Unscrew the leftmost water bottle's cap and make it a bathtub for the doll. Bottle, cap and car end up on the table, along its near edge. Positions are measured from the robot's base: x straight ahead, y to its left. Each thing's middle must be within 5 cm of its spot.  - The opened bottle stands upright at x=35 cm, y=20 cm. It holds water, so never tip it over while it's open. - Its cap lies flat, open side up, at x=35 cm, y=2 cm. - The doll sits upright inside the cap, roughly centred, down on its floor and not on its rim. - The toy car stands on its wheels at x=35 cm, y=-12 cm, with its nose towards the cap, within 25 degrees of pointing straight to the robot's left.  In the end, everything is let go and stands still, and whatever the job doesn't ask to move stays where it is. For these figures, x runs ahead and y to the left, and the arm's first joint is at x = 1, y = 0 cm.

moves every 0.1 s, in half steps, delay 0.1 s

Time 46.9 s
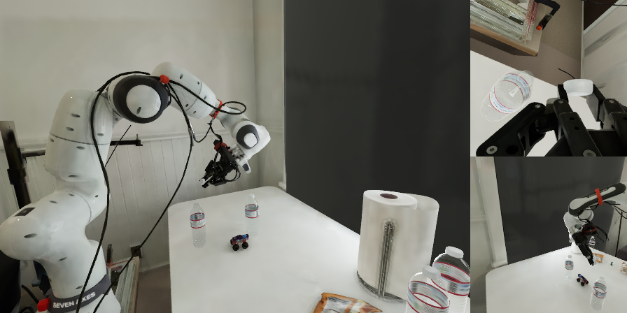C510 R461564446420559495460453579028e437479374

R497512447475542508490
R501522428484544510490
R501520436490538509490
R502526432492540510490
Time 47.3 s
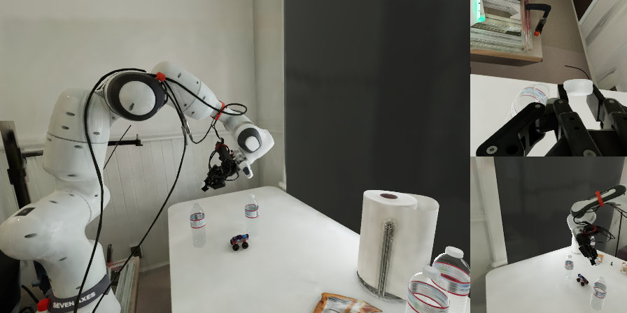C510 R463566440417556499476466591028e436478372

R503530431492542508490
R499528438494540508490
R502530434494544508490
R503532429492546508490
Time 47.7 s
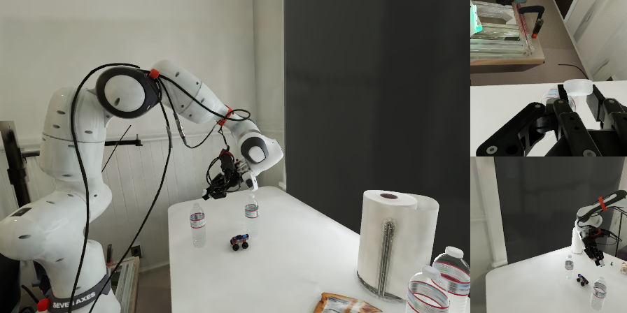C510 R466572428415552511494470595028e436477368

R501526438493542506490
R503530435492544508490
R504532433492546508490
R502528442491540506490
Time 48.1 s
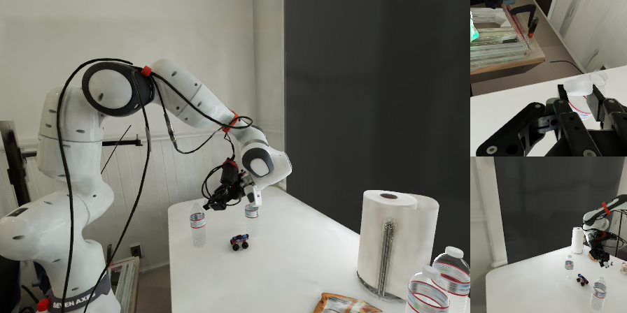C510 R468576419415549522510474596028e436477364

R501540446492540508490
R501552452492540510490
R497554462492538510490
R496566468493536514490
